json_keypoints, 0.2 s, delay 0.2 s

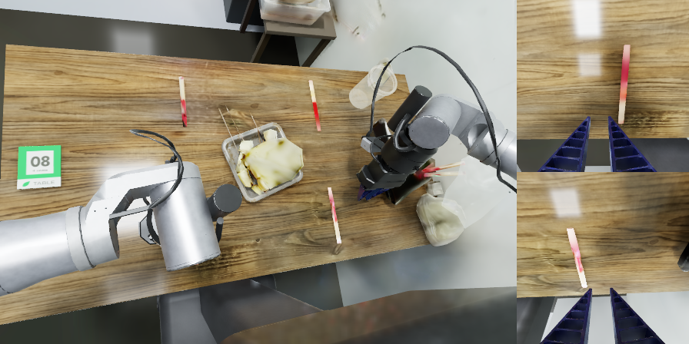R 221 -327 89, -33 1 -94, -2 -100 0, 25. L 194 164 89, 1 1 -100, -1 -100 -1, 25. Camera 171 182 734, 20 -32 -93, -13 -95 30
{"right": {"points": [260.9, -327.5, 201.9, 221.5, -304.0, 88.7, 220.7, -349.4, 88.6]}, "left": {"points": [193.2, 163.5, 209.2, 193.9, 141.6, 89.0, 194.4, 186.8, 89.3]}}

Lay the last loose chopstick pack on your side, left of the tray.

{"done": true}
